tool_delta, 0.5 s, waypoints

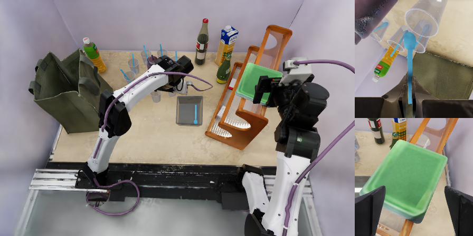R 311 522 391, 5 24 97, 100 -9 -3, 90. L -113 718 550, -33 82 46, -11 45 -89, 5. Camera 890, 0 89 46, 100 0 0

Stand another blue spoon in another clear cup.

R500500500500500500500 L515516544491489517495
